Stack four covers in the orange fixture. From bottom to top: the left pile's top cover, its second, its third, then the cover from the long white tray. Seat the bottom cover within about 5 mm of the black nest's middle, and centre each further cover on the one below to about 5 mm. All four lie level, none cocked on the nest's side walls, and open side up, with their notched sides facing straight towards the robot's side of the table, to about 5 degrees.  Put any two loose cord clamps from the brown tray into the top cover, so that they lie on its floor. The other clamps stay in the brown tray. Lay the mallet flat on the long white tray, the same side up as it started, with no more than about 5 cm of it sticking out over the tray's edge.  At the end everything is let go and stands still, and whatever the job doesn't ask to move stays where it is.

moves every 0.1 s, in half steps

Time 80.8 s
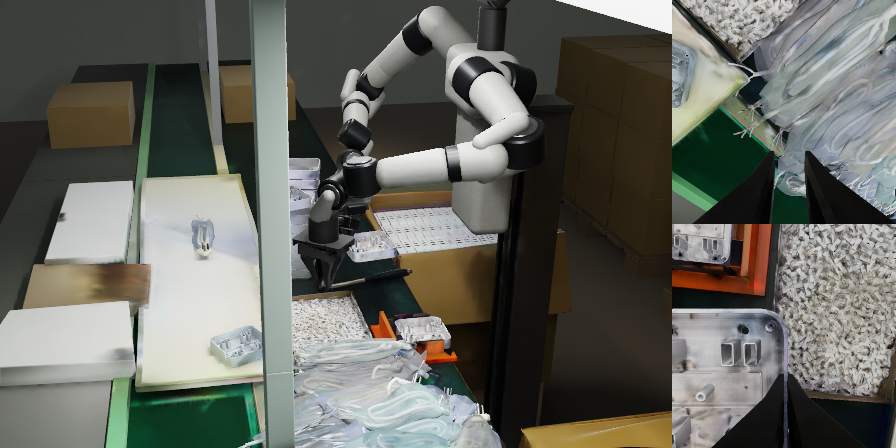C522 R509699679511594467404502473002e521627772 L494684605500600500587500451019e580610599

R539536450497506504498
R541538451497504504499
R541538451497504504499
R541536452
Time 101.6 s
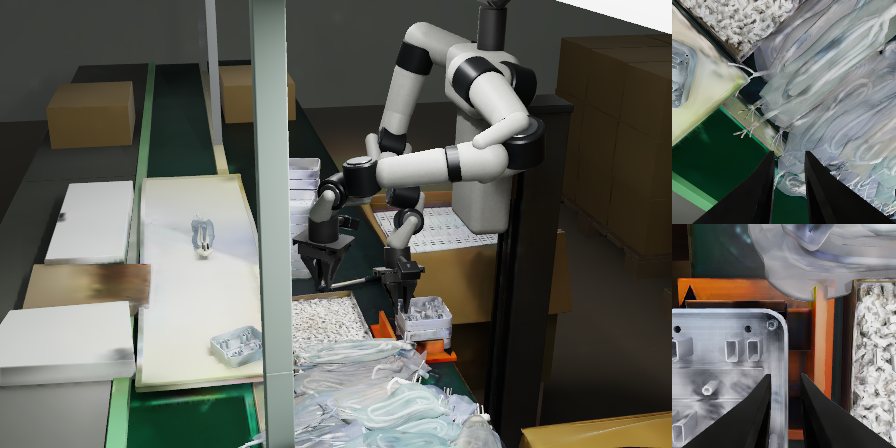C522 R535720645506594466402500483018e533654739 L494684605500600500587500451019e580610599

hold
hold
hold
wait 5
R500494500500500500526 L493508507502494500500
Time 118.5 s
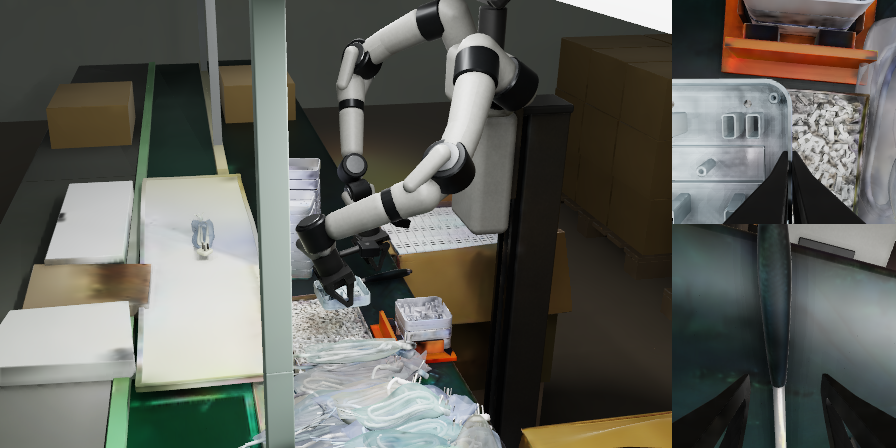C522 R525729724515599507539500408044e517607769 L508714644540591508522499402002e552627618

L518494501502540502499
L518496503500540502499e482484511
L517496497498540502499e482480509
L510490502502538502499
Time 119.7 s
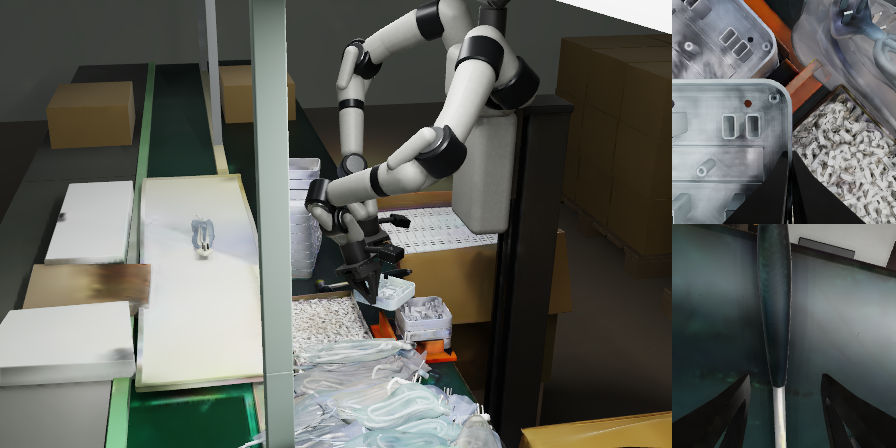C522 R525729724515599507539500408044e517607769 L521714645533592476441500419002e548621620

L522494500500538500499
L521494496500536502499
L521494496500530502499
L521496498500524500499
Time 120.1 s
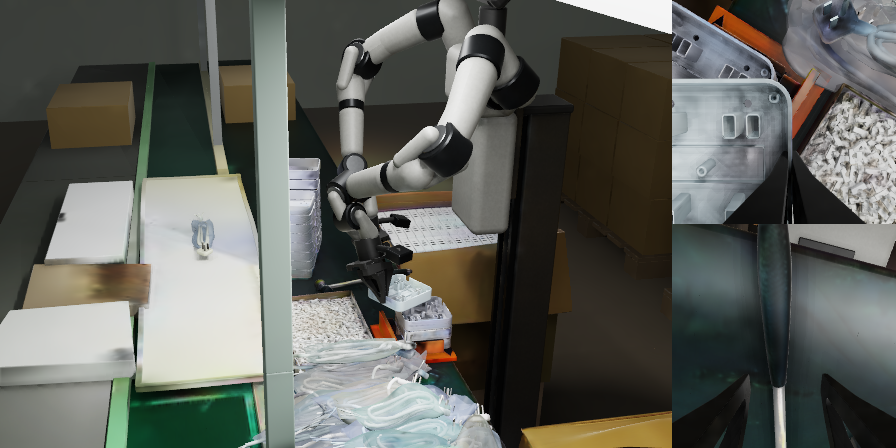C522 R525729724515599507539500408044e517607769 L527714645526592469423500436002e550619619

L516498499500522500499e487458506
L511498498500524502499e479448513
L502492498500522502499
L486492501499514504499
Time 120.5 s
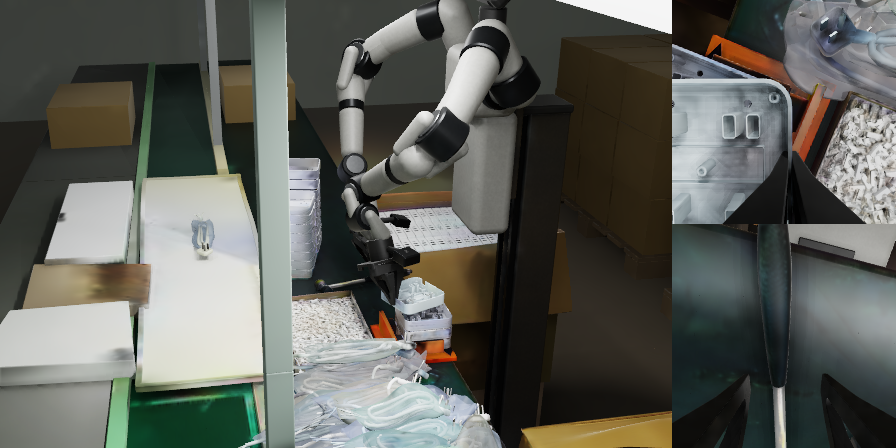C522 R525729724515599507539500408044e517607769 L531714644522591465415500448002e548612620

L497496504500516502499
L506500503502522500499e480462519
L508500503502522500499e478456522
L491494503499516504499
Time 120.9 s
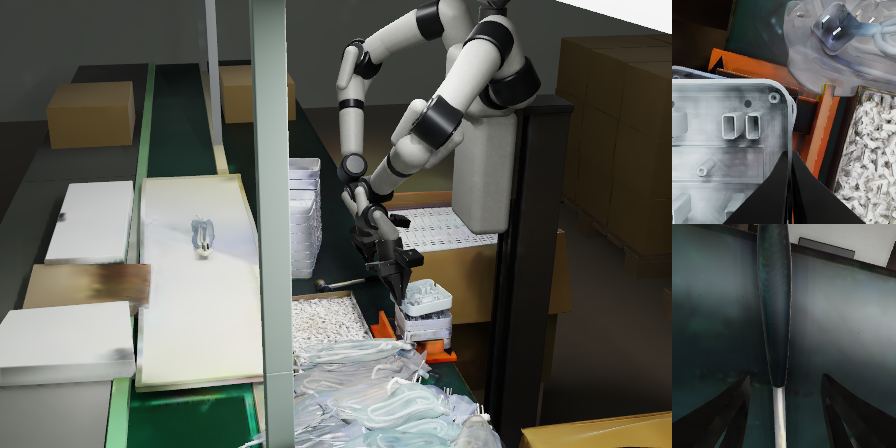C522 R525729724515599507539500408044e517607769 L534715645517591463408501460002e546607623

L487494502499516504499
L500502500500520502499e482472523
L504502503500520500499e479468527
L491498504500518502499
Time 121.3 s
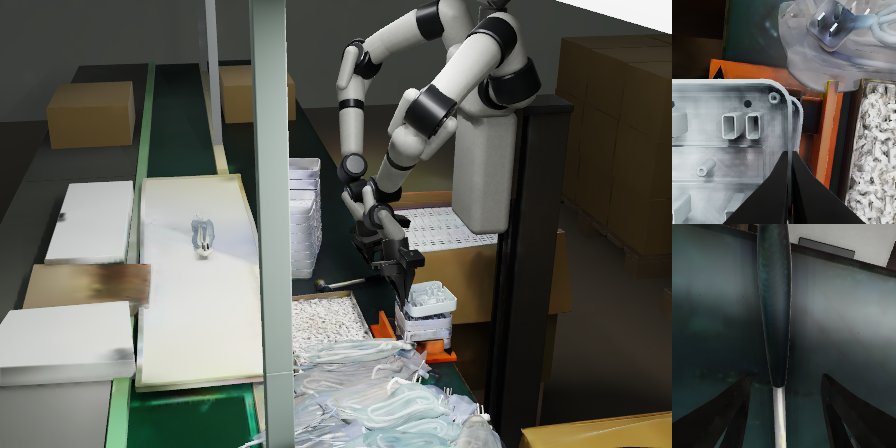C522 R525729724515599507539500408044e517607769 L536715645513591462404502472002e543603626

L484496499499512504499
L492502497500508502499
L496504499500506502499e483480525
L498506502500508502499e478478531
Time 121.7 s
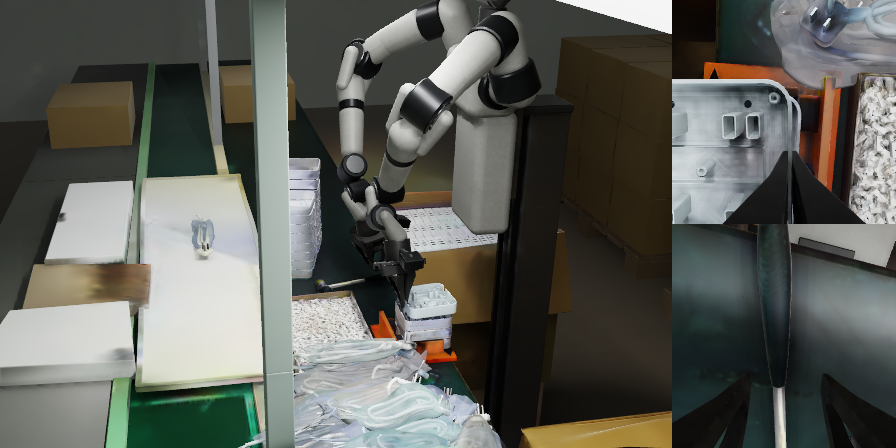C522 R525729724515599507539500408044e517607769 L537716645511591461403502477002e541601628

L488504500499508504499
L484504501501506504499
L492506497500506502499
L494508497498508502499e489496516
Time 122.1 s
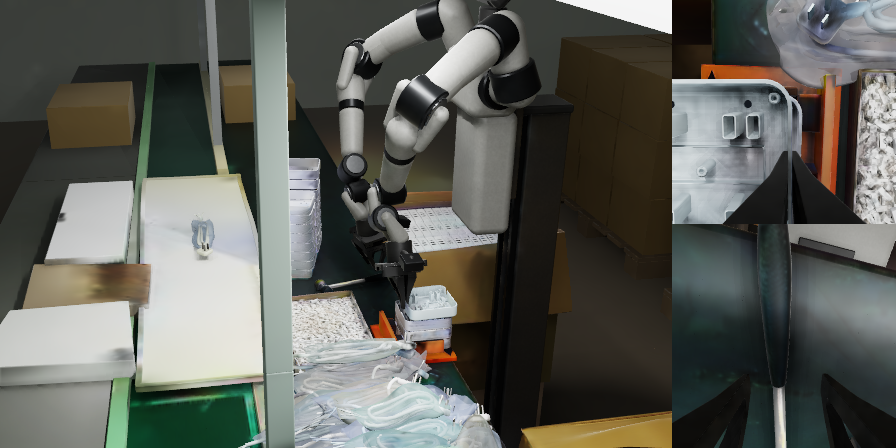C522 R525729724515599507539500408044e517607769 L537717645509592461402501481002e540600631

L492506501500506502499e489494518
L489500502
L488498498
L488498498
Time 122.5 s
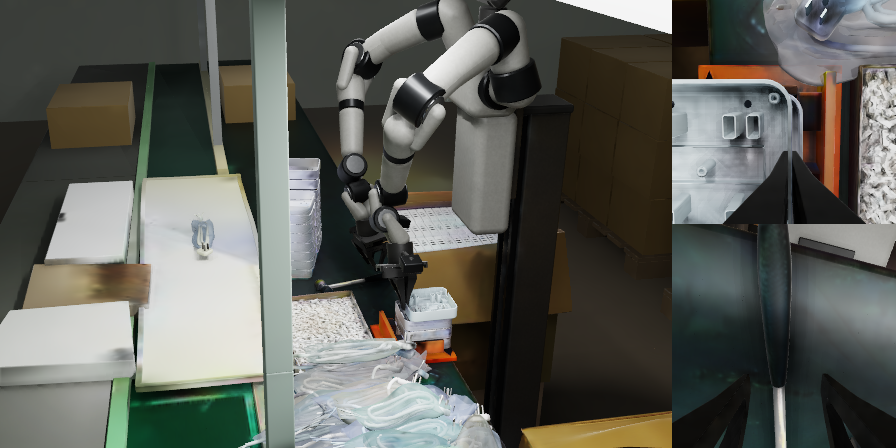C522 R525729724515599507539500408044e517607769 L537718645508592461401501483002e539599633

L490498498
L490498498
L492500499
L496500499
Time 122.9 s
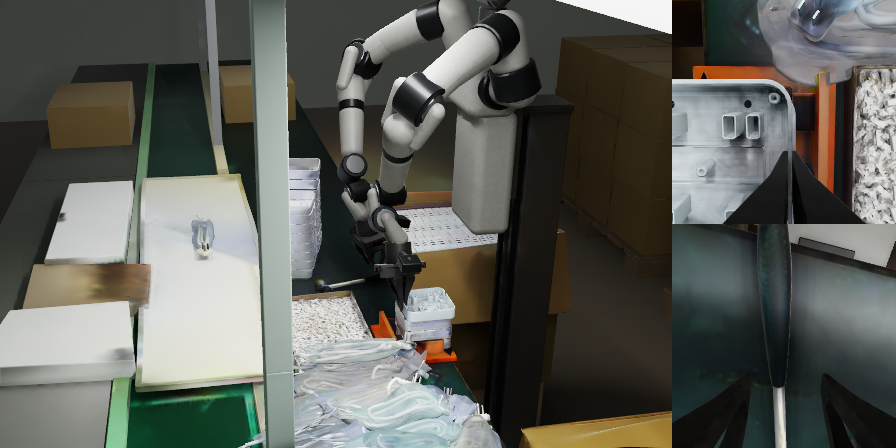C522 R525729724515599507539500408044e517607769 L536718645507592461401500483002e538599633

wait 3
L497500504
L495500507
L494502509
L497502508
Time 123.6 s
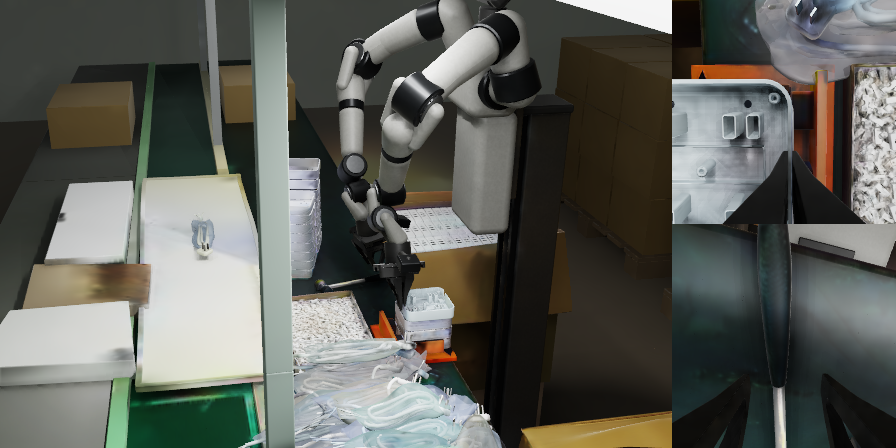C522 R525729724515599507539500408044e517607769 L536718645507591460401500484002e538599633

L497502506
L495500505
L495500503
L495500503
L495500503
L497500504
L497500504
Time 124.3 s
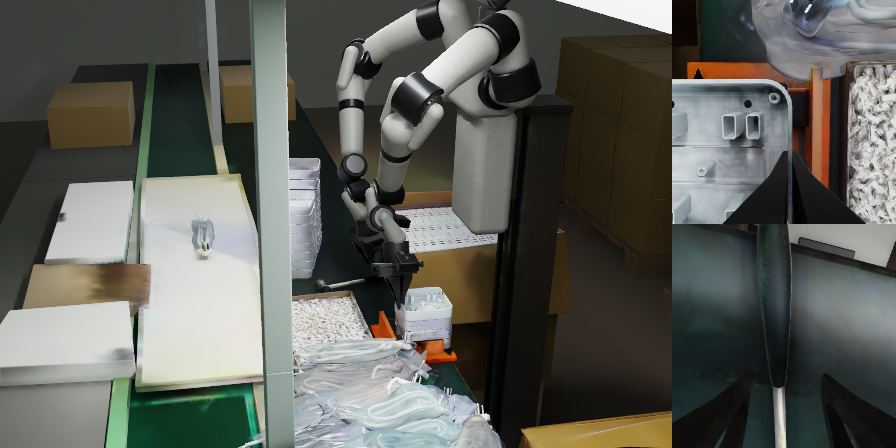C522 R525729724515599507539500408044e517607769 L534718646506592461401500483002e538599634

hold
L504502499
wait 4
L502500500500500500519
L502500500500500500519
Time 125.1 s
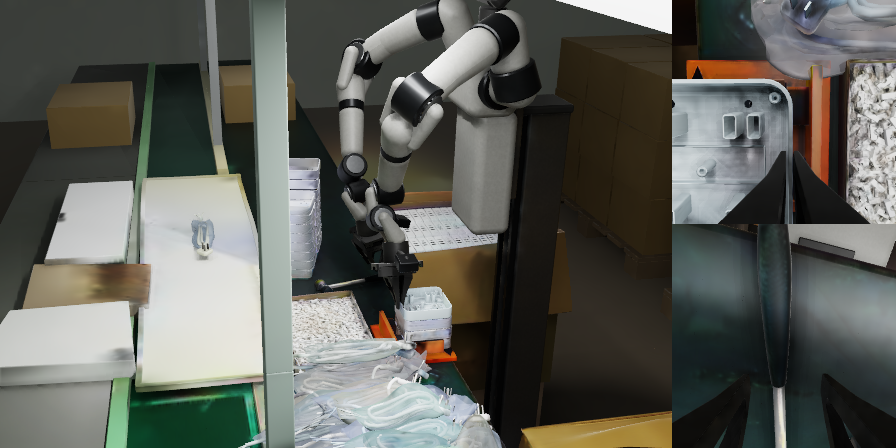C522 R525729724515599507539500408044e517607769 L535718646507592461401500483011e538599634

L502500500500500500515
hold
hold
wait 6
L498488500
